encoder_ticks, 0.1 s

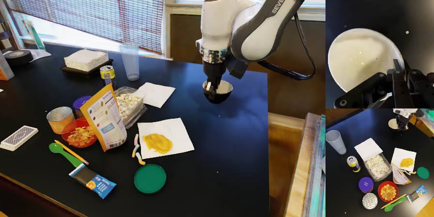R joints -9 7 -1 -150 -33 156 15, 427 -87 81, 1 -22 -98, -9 97 -22, 6. Camera 225 501 463, 48 -65 -59, -82 -58 -3
1945,2127,2037,343,1677,3826,2220,6

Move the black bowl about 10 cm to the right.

1904,2157,2012,379,1684,3839,2149,0
